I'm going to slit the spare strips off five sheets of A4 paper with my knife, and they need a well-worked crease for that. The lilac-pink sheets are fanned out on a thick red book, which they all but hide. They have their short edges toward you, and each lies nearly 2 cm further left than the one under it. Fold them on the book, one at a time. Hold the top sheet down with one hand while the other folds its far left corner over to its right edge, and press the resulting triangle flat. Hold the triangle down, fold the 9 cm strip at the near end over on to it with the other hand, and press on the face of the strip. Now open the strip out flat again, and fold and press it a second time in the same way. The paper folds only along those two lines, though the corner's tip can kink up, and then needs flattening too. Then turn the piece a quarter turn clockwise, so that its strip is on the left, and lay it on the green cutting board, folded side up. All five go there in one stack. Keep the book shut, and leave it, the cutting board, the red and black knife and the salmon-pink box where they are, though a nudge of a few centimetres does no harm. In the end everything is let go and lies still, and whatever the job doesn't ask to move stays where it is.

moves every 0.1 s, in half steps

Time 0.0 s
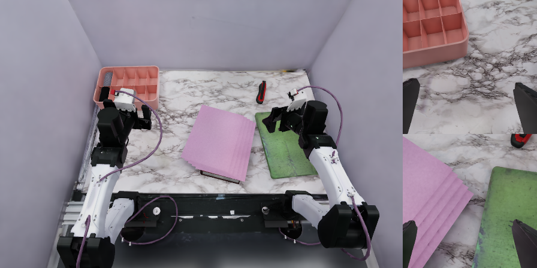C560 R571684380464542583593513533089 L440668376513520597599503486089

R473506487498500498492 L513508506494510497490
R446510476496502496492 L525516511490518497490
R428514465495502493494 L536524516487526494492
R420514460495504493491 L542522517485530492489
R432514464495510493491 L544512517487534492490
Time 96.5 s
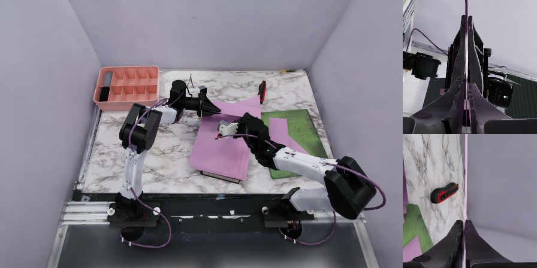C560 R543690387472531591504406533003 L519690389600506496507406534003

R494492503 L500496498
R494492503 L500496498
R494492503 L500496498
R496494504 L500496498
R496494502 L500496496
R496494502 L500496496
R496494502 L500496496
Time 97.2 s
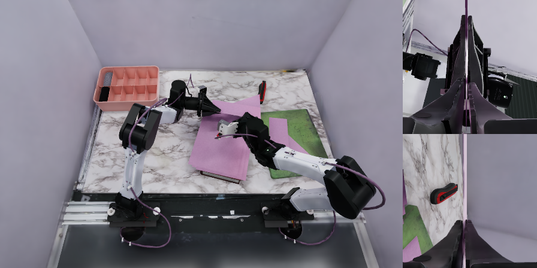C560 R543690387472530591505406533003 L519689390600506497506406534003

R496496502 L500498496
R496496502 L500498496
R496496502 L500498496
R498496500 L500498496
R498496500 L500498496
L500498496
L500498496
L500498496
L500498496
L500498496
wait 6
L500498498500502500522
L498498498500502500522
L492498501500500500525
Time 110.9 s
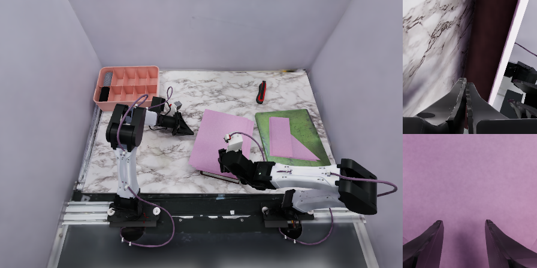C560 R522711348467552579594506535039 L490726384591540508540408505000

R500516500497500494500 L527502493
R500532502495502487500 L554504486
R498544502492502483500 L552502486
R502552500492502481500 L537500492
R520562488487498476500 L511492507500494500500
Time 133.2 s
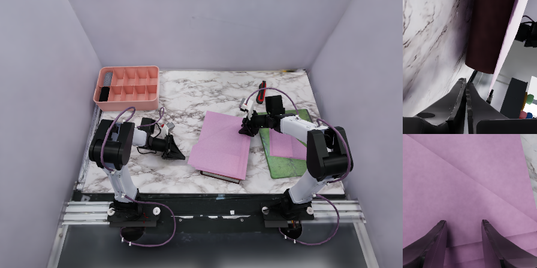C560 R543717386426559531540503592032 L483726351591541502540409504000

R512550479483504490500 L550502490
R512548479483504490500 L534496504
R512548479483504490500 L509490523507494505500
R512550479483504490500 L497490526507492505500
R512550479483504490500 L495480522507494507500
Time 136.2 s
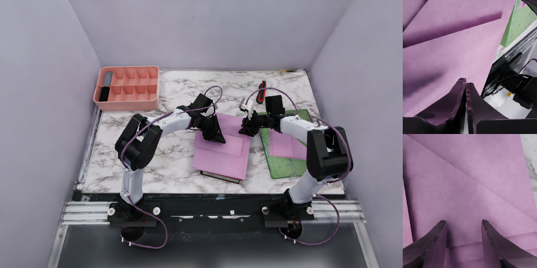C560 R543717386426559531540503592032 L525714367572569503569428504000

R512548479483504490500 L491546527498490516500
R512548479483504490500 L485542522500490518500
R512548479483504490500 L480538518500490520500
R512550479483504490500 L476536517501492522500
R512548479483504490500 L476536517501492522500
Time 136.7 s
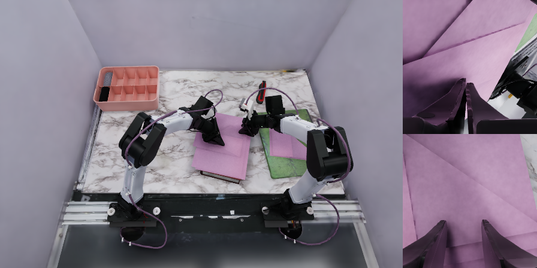C560 R543717386426559531540503592032 L524719366569572500572431509000

R512548479483504490500 L472542513501492524500
R512548479483504490500 L468548512501492526500
R512548479483504490500 L467554510501492526500
R512550479483504490500 L463558510501490528500
R512548479483504490500 L461564508499490530500
R512548479483504490500 L457568505498490532500
R512550479483504490500 L455572505498490534500
R512548479483504490500 L457572505498490534500
R512548479483504490500 L457570505498490534500
R512550479483504490500 L457570505498490534500
R512548479483504490500 L457570505498490534500
R512548479483504490500 L457570505498490534500
R512548479483504490500 L457570505498490534500
R512548479483504490500 L457570505498490534500
R512548479483504490500 L457570505498490534500
R512548479483504490500 L467552504499492526500
R512548479483504490500 L477532503500496516500
R512548479483504490500 L488514501499498510500
R512548479483504490500 L498494500500500502500
R512550479483504490500 L498470502
R512548479483504490500 L498444502
R512548479483504490500 L467442504503502490514
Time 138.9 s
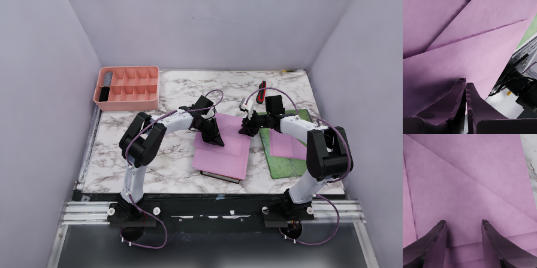C560 R543717386425559531540503592032 L524719365568573498573432510000

R512548479483504490500 L442442511507504475510
R512548479483504490500 L430448514512504469509
R512550479483504490500 L420454517517504462508
R512550479483504490500 L426454515521510456509
R512548479483504490500 L439454509523512456507
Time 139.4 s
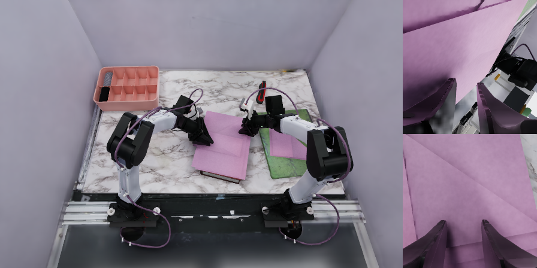C560 R543717386425559531540503592032 L509716366580560496560422515019

R512548479483504490500 L434452514525512455511
R512548479483504490500 L430450512528514453510
R512550479483504490500 L437450509527514457507
R512548479483504490500 L430464512526512463512
R512550479483504490500 L428478512524512471511
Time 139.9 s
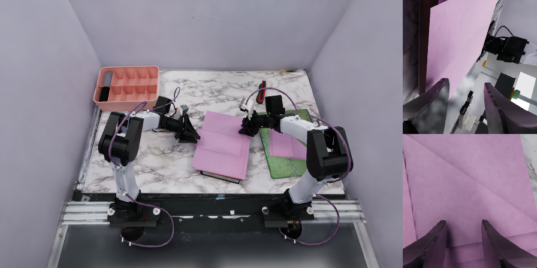C560 R543717386425559531540503592032 L495712369592540497540409509036

R512548479483504490500 L422494509521512474508
R512548479483504490500 L449526502512510483500
R512550479483504490500 L482548498509508491500
R512548479483504490500 L532540488509508495500
R512548479483504490500 L565526481510506497500
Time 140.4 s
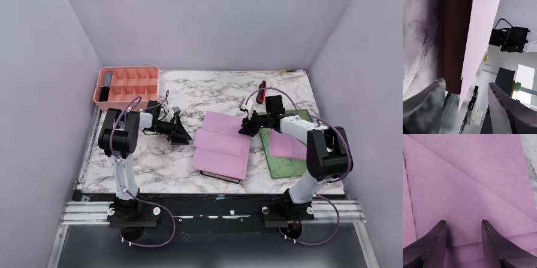C560 R543717386425559531540503592032 L487718369594533497533406505039

R512548479483504490500 L560510489508504497500
R512548479483504490500 L542498505508500497500
R512548479483504490500 L515490524510494499500
R512550479483504490500 L499490524508494501500
R512550479483504490500 L498484516506494503500
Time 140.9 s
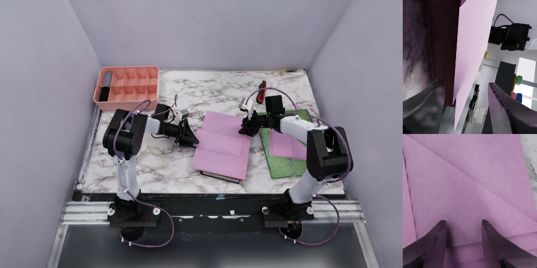C560 R543717386425559531540503592032 L496719366595530493530405502039

R512548479483504490500 L497476512505496505500
R512550479483504490500 L497462512505496505500
R512548479483504490500 L497448512506496503500
R512550479483504490500 L500436514510496503500
R512548479483504490500 L504430519512496503500
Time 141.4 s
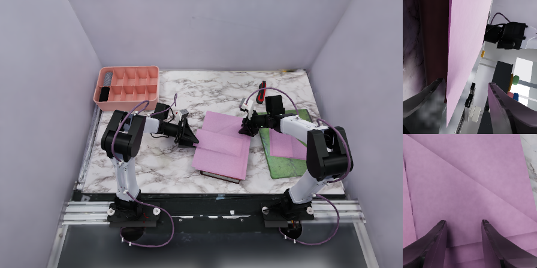C560 R543717386425559531540503592032 L495716365595530493531405504040

R512550479483504490500 L516432518510496503500
R512550479483504490500 L526436517510496503500
R512550479483504490500 L540444517510496501500
R513550477483504490500 L552446516512498501500
R510538481487502490500 L548448518516498500492
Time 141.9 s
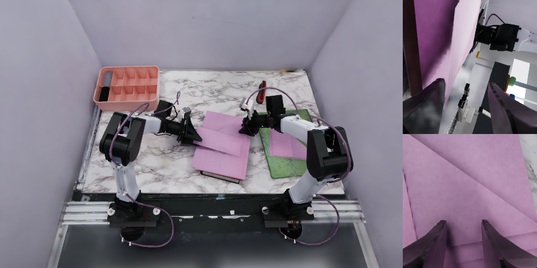C560 R543717386425558531540503592032 L499712364595532492532406508039

R506526485491502493500 L540448521516496500492
R503508490495502495500 L529446526518496498480
R498490496498500498500 L523446525520494498485
R500462496 L519450526520496498479
R500434496 L517450526522496499489
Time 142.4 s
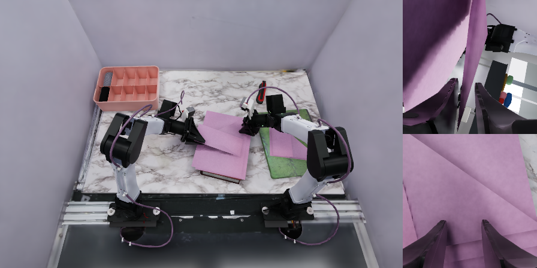C560 R543716386425559531540504591032 L503710364595531491532406509015

R498424498 L515456526520496500493
R503404494521502494500 L511458523520494500500
R509394491539504491500 L511458523520494500500
R514386487552504486507 L509454523520494500494
R518388484558504483507 L509454523518494500494
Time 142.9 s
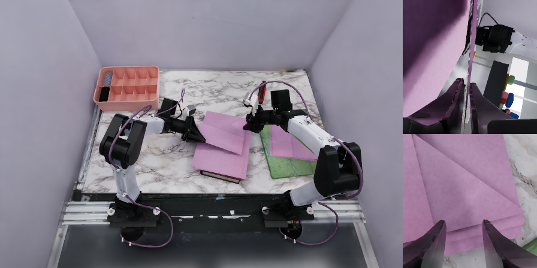C560 R545703383429560536543495590034 L504707364595531492531405507005

R520402486557506480510 L507444523516494502500
R522414484555508478506 L505438525514494504500
R520424486555508478509 L515436542506494499500
R520426488557510476505 L524438557499492494500
R517434492559510479508 L532444568493492489498
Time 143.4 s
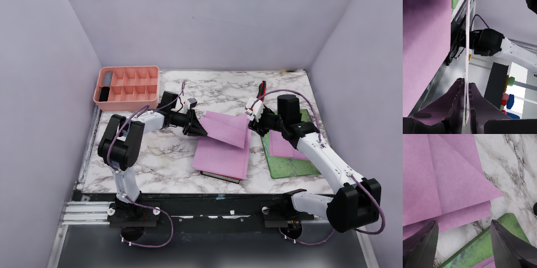C560 R548689378438555555542464583049 L505700368595529493529405505003

R515434496561510479505 L536458571485492488498
R512436499565510479507 L538466569482494486498
R508434503569512482500 L539464563482496484498
R506436503571512482507 L540456555484496482498
R505436505570514484505 L543452549486496480498
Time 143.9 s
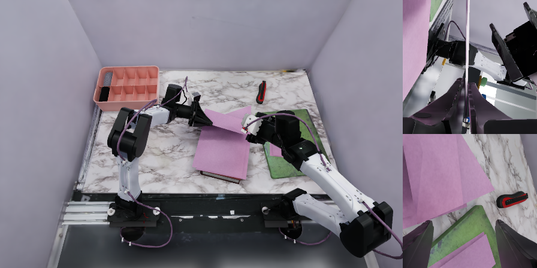C560 R549685371447546572534434567060 L511697379598520493521405522003

R505432505572514486508 L543452541488496480498
R505430505572516488505 L546454540488496479498
R506428503574516488507 L544454537488494479498
R506426501574516490500 L544454537488494479498
R508422497573516492507 L533456530496494483498
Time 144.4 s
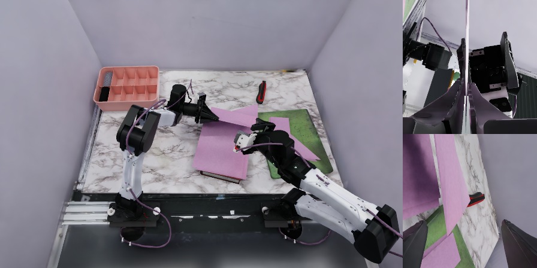C560 R548685368453531583524414546069 L517695383599511492513407535003

R511420495575516495505 L523456525503494488498
R507442507555516494510 L514460520509494491498
R506466519533514494507 L510466519511494493498
R502476536517516496500 L510470519511494495498
R495484546506514497500 L510474519511494495498
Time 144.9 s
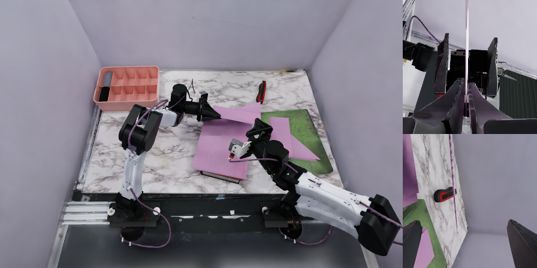C560 R548688368460522589509405528080 L519691384599507492509408538003

R492476551506514501500 L508478517510494497498
R487456557507512505500 L507488513506494499498
R487438561513514510500 L505498509502494500498
R485440559513512510500 L504500504
R488446547515510512500
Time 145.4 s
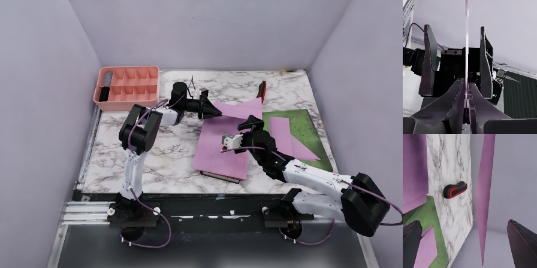C560 R545693376467533588502407536080 L520690386600506495507406535003

R491452539515508512486
R492450537515508512486
R489448539515508512490
R490446537515508512500
R492448533517506512500
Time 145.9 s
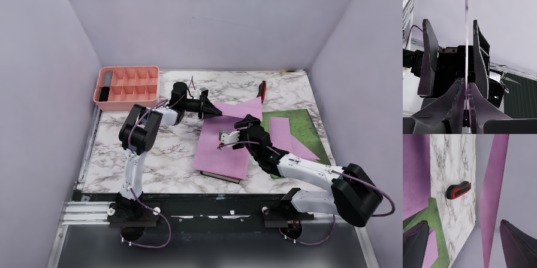C560 R544696380469537588500408539067 L521690387600506495507406535003

R494452532515506512482
R495454530515506512482
R493450527517506512469
R493456521515504512481
R496458520513504512469
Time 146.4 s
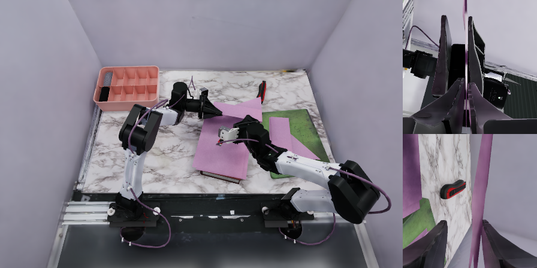C560 R544693382471534589501407536029 L521690387600506496507407535003

R494470515509502509481
R494474513509502509474
R495484509505500507486
R495488507503500506494 L498496498
R495492505 L500494498
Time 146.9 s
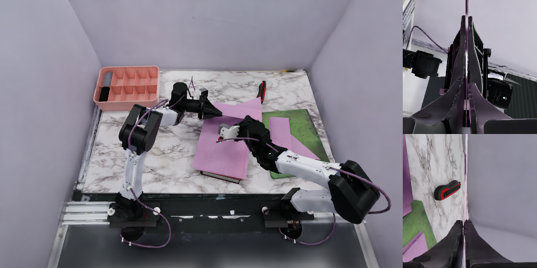C560 R544691384472531591504406534003 L520690387600506496507407535003

R495492505 L500494498
R495492505 L500496498
R496492504 L500496498
R496492504 L500496496
R498492502 L500496496
R498494502 L500496496
R498494502 L500496496
R498494502 L500496496
R498494502 L500496496
R498494500 L500496496
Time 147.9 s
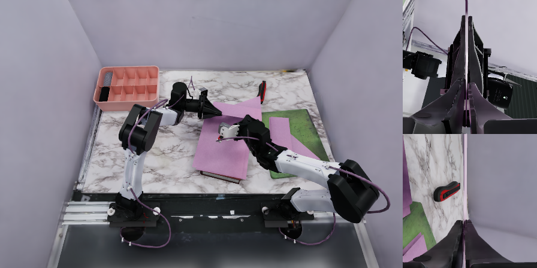C560 R544691384471531591505406534003 L520690387600506496507406535003

R498494500 L500498496
R498494500 L500498496
R498496500 L500498496
R498496500 L500498496
R498496500 L500498496
R498496500 L500498496
R498496500 L500498496
R500496502 L500498496
R500496502 L500498496
L500498496
R498496500
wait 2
L500498498500502500522
L498498498500502500522
L492498501502500500524
R506498501 L482500518502492500508
R518500500500516498498 L453504527502486500500
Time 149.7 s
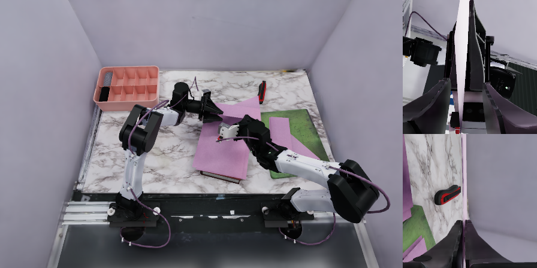C560 R543691384469531590505406534003 L521688382599505488509407535029

R530502498500526498498 L424506531502486502496
R539504496498534498498 L405510535502484502495
R547514491494544497498 L416520530505482507493
R554520486490550497498 L439536521509484511500
R562526483490556497498 L460550511508486515495
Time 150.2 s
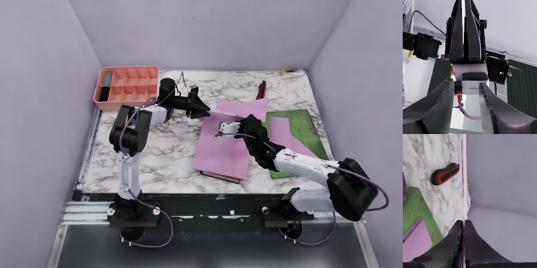C560 R548690384486531594511406533003 L508686385599505491508405531022

R569526482489560495498 L467558510510486517500
R573528480489562495498 L464564512510484519500
R571526478489564495498 L458564515510484521500
R573526474491564493498 L455562519512482521495
R574526470491564493498 L455562519513482524495
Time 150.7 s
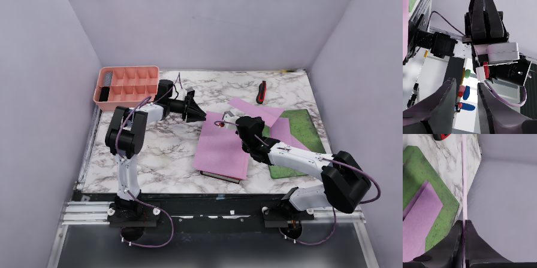C560 R558693384517536592521408533003 L503691383599512491514405527018

R576526467491564491498 L457558521515482524494
R578524467491564491498 L459556521517482524500
R581522465491564489498 L457554523519482524495
R583522463491564489498 L457554521519482526500
R589520462491566487498 L455554521519484526500
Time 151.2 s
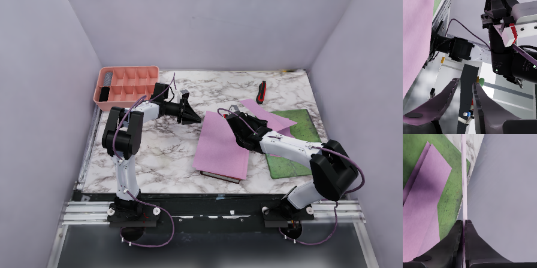C560 R566696382544542579531410530003 L498696382598520496520404520011

R589518460492566485498 L455554521519484526500
R587514458492564483498 L454556519519486526500
R586510454490562481498 L454556519519486528500
R582506453490558481498 L454556517517486528495
R574500454492550479498 L456552517515486526495
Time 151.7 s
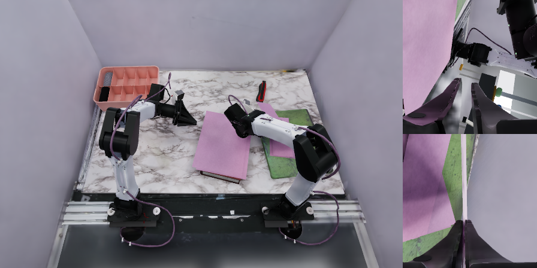C560 R575701380567546559541412523003 L494700382596527500527404513008

R565494457492542479498 L460550515513488524500
R551488462494528479498 L466546512508488521500
R546484469496524479498 L467548510506488521496
R541484473496520479498 L467548508504488519500
R541484477494520479498 L465548508504488519500
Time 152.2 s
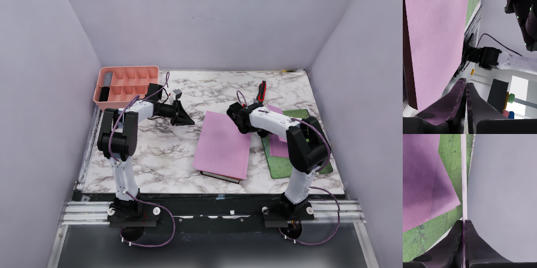C560 R582702377578547542544412516003 L491702383595531504531405506000

R543486477492520479498 L465550508504488521500
R541486477492520481498 L465550508504490521500
R537484478492516481498 L467548506502490518500
R529482479492510483498 L469546504500490516500
R523482478492506483498 L471544507498490516500
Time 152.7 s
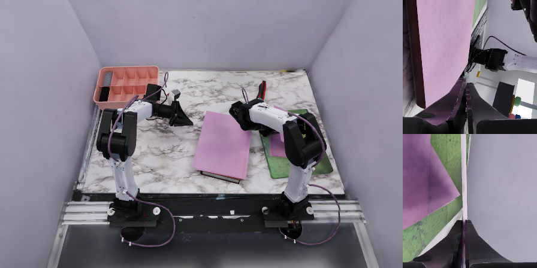C560 R585703376582546534544411512003 L490704383594534506533406504000

R520484480492502483498 L473542505498490516500
R518484484492502483498 L475540507498490516500
R518486484492500483498 L475540507498490514500
R518486486492500485498 L477536505497492512500
R515486492493498487498 L483526504497494510500
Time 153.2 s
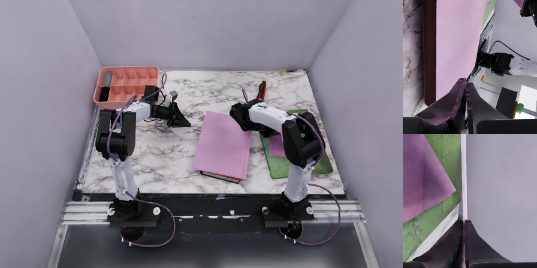C560 R586702375584544532542410513003 L487707383592538509538407505000

R511488493495498489498 L494516501497498506500
R509492495497498494498 L500512500
R504498496 L502506500
L502504500
R500502496 L502504500
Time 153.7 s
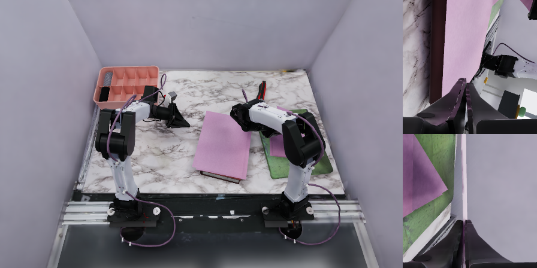C560 R587701375586541532538409514003 L486708383591540510540408506000

R500502496 L502504500
L502504500
L502504500
L502504500
hold
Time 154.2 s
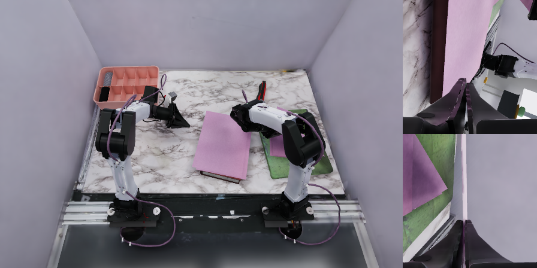C560 R587701374586541532538409515003 L486709383591540509540408506000

hold
L502496500
L502496500
L502496500
L502496500
L502496500
L502496502
L502496502
R500522502 L502496502
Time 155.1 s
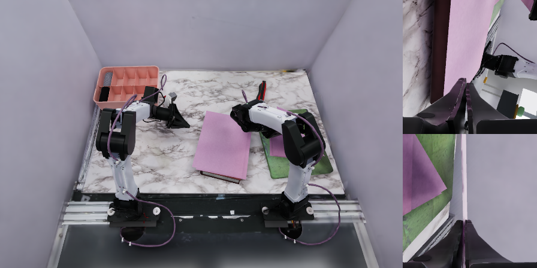C560 R587701374586541532537409516003 L486709383591540509540409507000

R502542502500502504498 L502496502
R502560502499500506498 L500496502
R502572504499502508498 L500496502
R492570513498504516514 L500496502
R481564524499506524512
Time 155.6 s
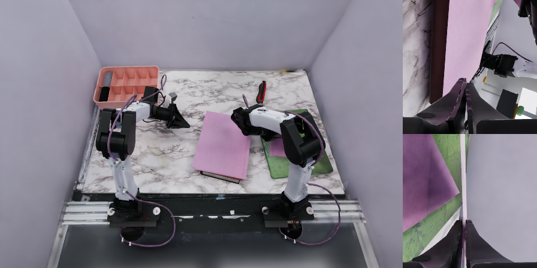C560 R588708374584543532541410515009 L486709383591540509539408507000

R482558520498508536522
R484554514497510546511
R487554511498510552517
R487554507500512554509
R472534499501508542506
